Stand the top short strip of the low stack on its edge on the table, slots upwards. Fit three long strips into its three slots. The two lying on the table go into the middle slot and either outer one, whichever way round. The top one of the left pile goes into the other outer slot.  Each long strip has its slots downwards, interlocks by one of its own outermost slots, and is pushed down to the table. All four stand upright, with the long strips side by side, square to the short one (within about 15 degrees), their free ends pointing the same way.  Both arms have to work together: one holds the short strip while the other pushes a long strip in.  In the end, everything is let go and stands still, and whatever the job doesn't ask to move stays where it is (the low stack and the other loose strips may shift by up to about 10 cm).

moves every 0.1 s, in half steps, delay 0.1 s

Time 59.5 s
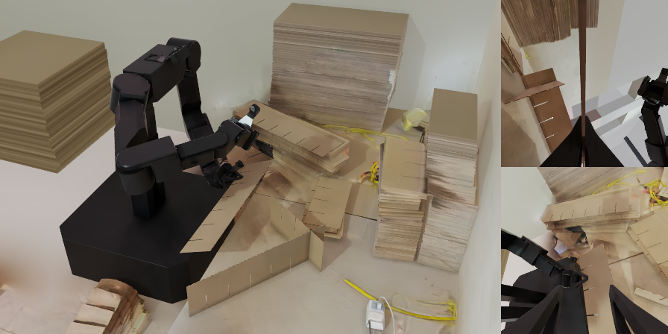C534 R499722622527553580580535450049e417700549 L495784651564455438454413516001e452782752

L537374497487530441499
L542370498487530441499
L544372497489528440499
L545378496489528442499
L540414498495520457499
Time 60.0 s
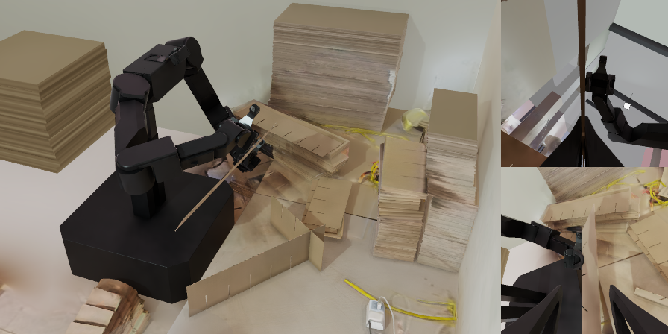C534 R499722622527553580580535450049e417700549 L503752650514424436425450543001e478772751

L536446500500510470499
L514482503502506487499
L507506506
L502508506
L502506506
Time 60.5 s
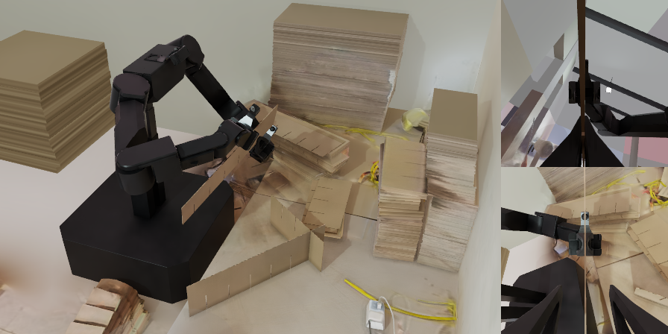C534 R499722622527553580580535450049e417700549 L509740649495421439421466550001e491764747

L502506506
L500508506
L499506504
hold
hold
hold
